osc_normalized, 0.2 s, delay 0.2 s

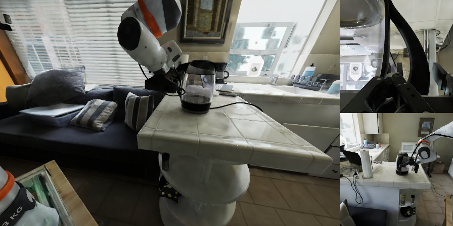R 626 -3 149, 90 16 -40, -17 99 0, 46. Camera 116 -319 228, 75 51 -43, 57 -82 3

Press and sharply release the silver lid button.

[-0.124, -0.033, 0.088, -0.020, 0.047, 0.077, -0.05]
